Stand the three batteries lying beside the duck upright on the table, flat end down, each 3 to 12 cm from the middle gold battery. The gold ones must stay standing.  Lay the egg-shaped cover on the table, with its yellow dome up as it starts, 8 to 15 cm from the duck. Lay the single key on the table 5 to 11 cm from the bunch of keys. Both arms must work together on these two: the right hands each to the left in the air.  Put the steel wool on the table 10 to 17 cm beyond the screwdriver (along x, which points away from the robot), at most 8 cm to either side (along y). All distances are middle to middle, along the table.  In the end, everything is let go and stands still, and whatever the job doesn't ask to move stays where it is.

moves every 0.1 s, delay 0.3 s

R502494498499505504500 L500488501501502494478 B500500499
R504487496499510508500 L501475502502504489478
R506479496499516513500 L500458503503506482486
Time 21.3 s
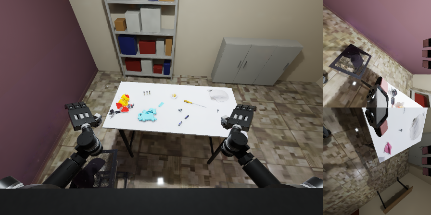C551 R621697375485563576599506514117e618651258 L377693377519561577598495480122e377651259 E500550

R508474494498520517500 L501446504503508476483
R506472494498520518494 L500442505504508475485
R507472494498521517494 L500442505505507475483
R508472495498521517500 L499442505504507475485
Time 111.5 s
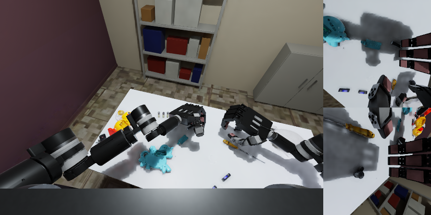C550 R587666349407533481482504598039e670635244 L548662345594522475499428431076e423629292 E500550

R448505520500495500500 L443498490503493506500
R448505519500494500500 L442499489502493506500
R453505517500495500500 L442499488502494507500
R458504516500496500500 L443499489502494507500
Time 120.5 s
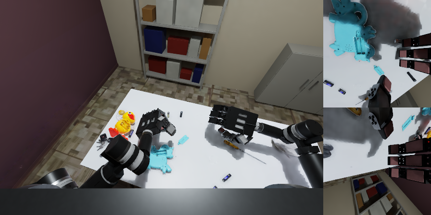C551 R577663351423560479461480590036e653643250 L511664344590514542536421450076e420646260 E500550

R524504489487509509500 Le494498514
R515502493493506506500
R507500496496502503500
hold
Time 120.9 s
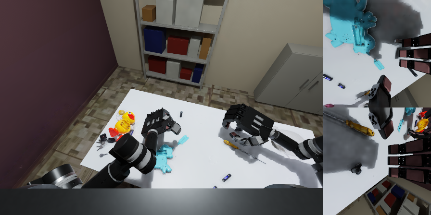C551 R591664345409537482481501598036e659641236 L516663344590512543534420451076e423644263 E500550

hold
hold
hold
hold
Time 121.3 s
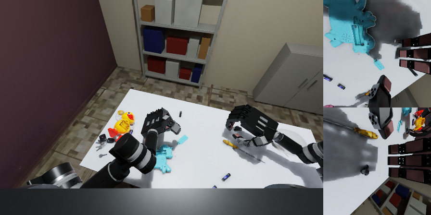C550 R594664347407532483483505598036e662641236 L517663347589512543534420451076e424644266 E500550

hold
L514500501500503500500
L527500502501506500500
L537500501502508500500
L543501501502509499500
L542500499502512499500e510485521
L539500497502516500500e504486524
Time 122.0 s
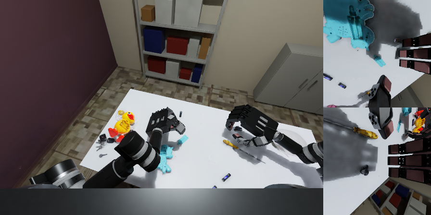C550 R594664347407532483483505598036e662641236 L525664347592511538531420448076e426642269 E500550

L527499497501514500500
L517500496500511500500
L508500498501506500500
hold
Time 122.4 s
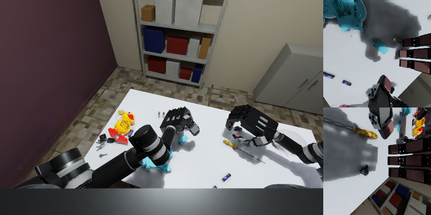C550 R594664346407532483483505598036e662641236 L542664346598510518519422441076e430636276 E500550

hold
hold
hold
L510500495500506500500
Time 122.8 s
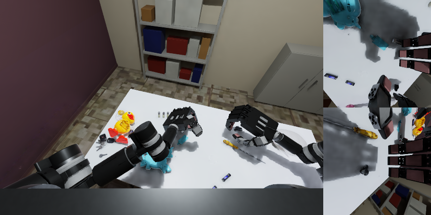C550 R594664347407532483483505598036e662641236 L545664345599510511514422439076e430635279 E500550

L519500489500512500500
L518500484500516500500
L517500479500519500500
L512500484500516499500
L507500489500511500500
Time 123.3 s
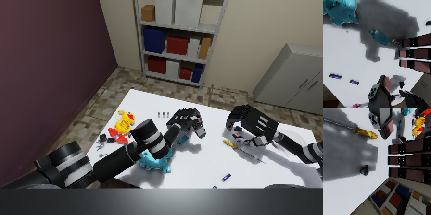C550 R594664347407532483483505598036e662641236 L551664341600510498506422438076e429633282 E500550

L503500495500505500500e500499501
Le502503495
hold
hold
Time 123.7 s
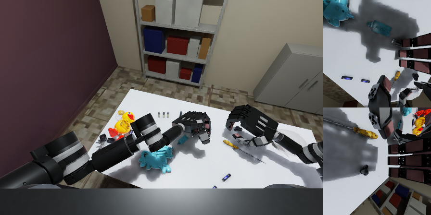C550 R594664346407532483483505598036e662641236 L556664335597510477493422438076e426630289 E500550

hold
hold
hold
hold
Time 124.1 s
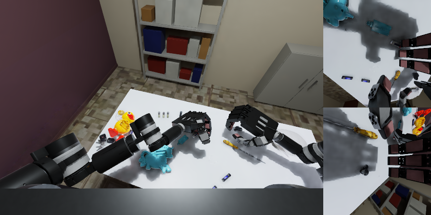C550 R594664347407532483483505598036e662641236 L556664334597509476492422438076e426631288 E500550

L500492500
L500485500
R488503502500499500500 L490478500500499502500
R476505503501497500500 L479473500501498503500
R460506506501494500500 L462484501502496504500e479512498
R447508509500492500500 L447497501503494506500e471519493
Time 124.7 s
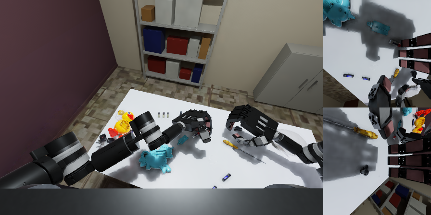C550 R593664347407532482483505598036e661641237 L555659334597510476493422438076e425631289 E500550

R442508509500491500500 L443500500502493507500
R442508509500491500500 L444499500502493507500
R446507509501492501500 L444500500503494506500
R450506508501493501500 L443501500503494507500
